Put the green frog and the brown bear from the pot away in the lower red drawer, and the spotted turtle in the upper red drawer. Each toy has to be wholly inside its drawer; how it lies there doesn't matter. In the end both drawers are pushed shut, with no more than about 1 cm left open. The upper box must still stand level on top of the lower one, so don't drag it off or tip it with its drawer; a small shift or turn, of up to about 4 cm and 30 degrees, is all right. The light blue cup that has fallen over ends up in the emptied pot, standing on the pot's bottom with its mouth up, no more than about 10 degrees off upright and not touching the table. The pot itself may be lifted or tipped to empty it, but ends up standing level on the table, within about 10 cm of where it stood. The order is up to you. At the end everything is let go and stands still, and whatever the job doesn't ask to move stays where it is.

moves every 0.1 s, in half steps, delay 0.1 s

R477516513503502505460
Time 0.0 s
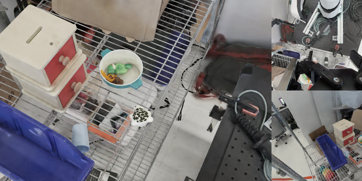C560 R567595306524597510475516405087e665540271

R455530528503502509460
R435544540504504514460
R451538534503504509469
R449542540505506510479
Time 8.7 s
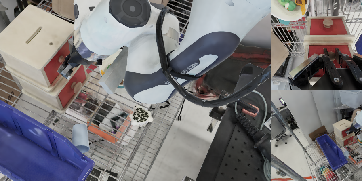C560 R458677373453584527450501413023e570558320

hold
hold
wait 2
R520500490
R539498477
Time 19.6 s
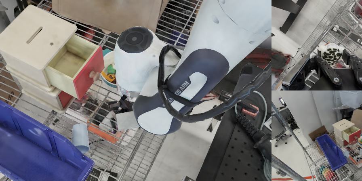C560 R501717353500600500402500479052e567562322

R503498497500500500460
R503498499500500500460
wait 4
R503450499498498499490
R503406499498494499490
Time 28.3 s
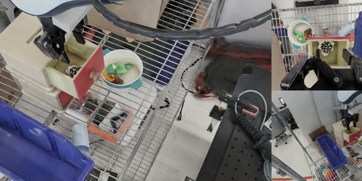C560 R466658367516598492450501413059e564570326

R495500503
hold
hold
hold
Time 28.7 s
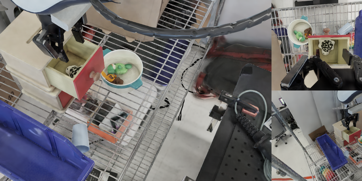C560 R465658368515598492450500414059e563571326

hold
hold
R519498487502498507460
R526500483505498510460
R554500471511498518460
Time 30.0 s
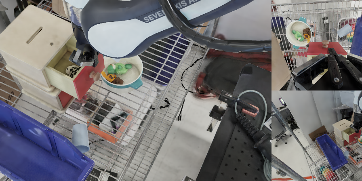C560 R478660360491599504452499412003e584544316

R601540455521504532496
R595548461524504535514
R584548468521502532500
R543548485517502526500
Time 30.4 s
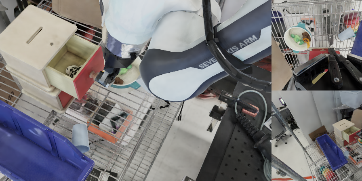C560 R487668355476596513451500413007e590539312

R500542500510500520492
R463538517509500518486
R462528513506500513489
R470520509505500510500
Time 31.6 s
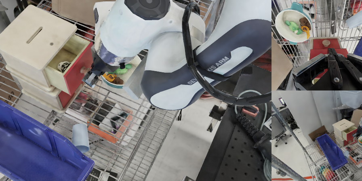C560 R474676364465591521449500414003e579548317

R443504526
R435504531
R433504531
R443504528
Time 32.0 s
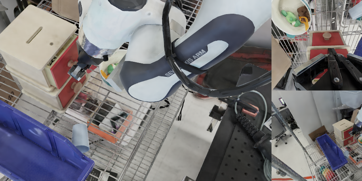C560 R466676369465591521449500414003e575552320

R459504516
R477504507
R490504499
R494500498
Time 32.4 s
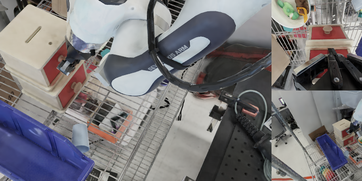C560 R460677372465591521449500414003e573556322

R523468482
R548436467
R550438468
R552448471
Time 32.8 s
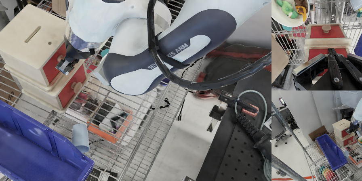C560 R460674371464591520450499414003e573555322

R548470476
R540488479
R535498484
R528500486
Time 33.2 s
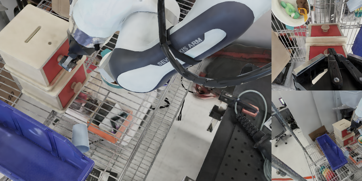C560 R464669369464591520450500413003e578550320

R520500490
R511500493
R503500497
hold
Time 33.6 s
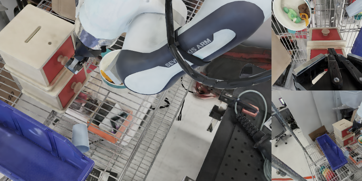C560 R467669368465592520450500413003e579549319

R495500503
R493500502
R493500502
R493500502
R493500502
R495500503
R495500503
R495502503
R495502503
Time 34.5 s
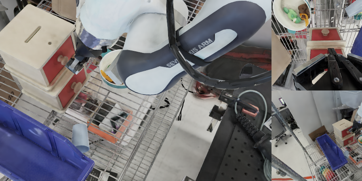C560 R467669367465591520450500413003e579548319

R497502503
R515528507495500490526
R532552512488498479526
R541568516486498472523
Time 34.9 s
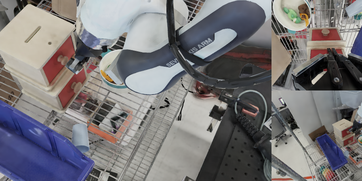C560 R468670368466592519450500413011e579549320

R544578519483498467513
R542578520481500467500
R539574517481500467500
R523554512487500475500
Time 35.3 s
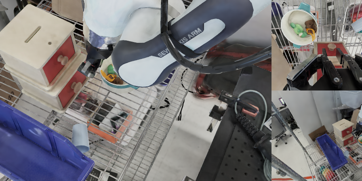C560 R476680370480597512451500413030e578552324

R518546510488498479500
R516540507489498482500
R519536506489500482500
R516532507491500482500
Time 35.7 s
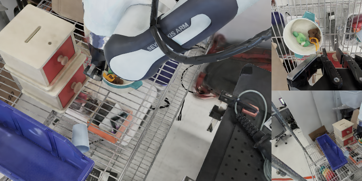C560 R479687371489599506451500413030e576556327

R515528507492500485500
R511524506494500485500
R511522506494500487500
R511520506494500487500
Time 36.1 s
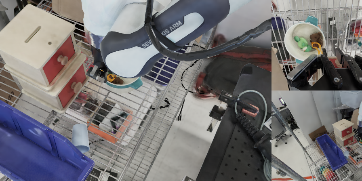C560 R482691372494600503452500413030e574559329

R513520506494500487500
R511516506495500488500
R507512504497502491500
R505508504496502492500
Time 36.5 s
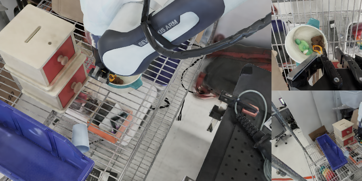C560 R483693373497600501452500412030e574561330

R503504503498502493500
R504504501498500493500
R504502501498500493500
R504502501
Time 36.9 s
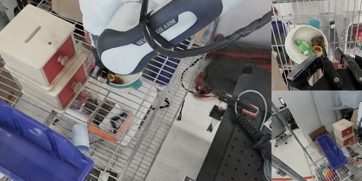C560 R483694373499600500451500413030e573561331

R501502503
hold
hold
hold
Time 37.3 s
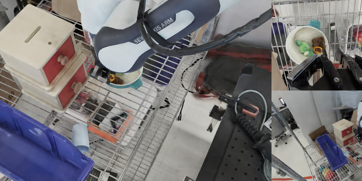C560 R483694373500600499451500413030e573562331

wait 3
R500522500
R501544503
R501560503
R498566508
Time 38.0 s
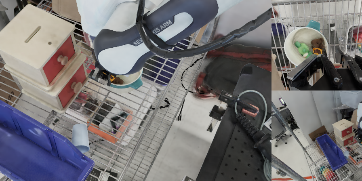C560 R484696372502600498451499413030e572563332

R494560511
R491550514505500504500
R491532516507500504500
R491518516507500504500
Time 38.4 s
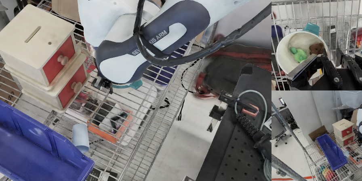C560 R485705371502600497451498413030e570568333

R491506516507500504500
R493502516507500504500
R495502515507500504470
R495502515507500504470
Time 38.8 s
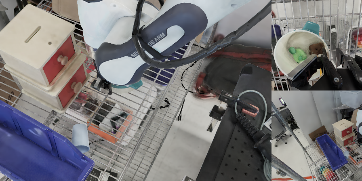C560 R484706372502600497451498413028e569569334

R499504510505500504473
R501504504504500501483
R502504501502502501493
R503504499502502501495
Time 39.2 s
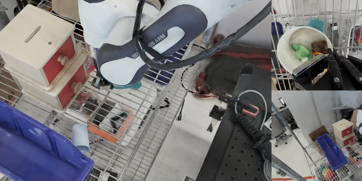C560 R483706373501600499452500412005e569569333

R503504499500502500495
R503504499500502500495
R503502499
R503502499
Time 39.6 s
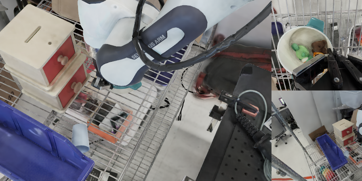C560 R483706374501600500452500412005e569569333

R503504497
R503504497
R510488503
R516472509
R532472525
R548472539
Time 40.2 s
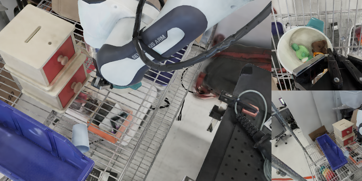C560 R483706374501600500451500413005e569569333

R550482539
R544490533
R530500518
R520508504
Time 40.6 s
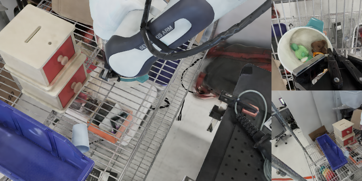C560 R488706380500600501449501414005e571568335

R515508499
R515508499
R515506499
R515506499
R515506499498494499525
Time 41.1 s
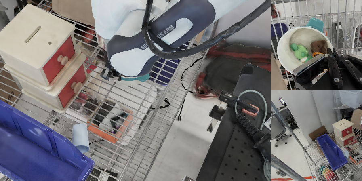C560 R489706380500600501449501414005e571568336

R515506499498494499525
R513506498498494499524
R506498500498496499514
R497490503
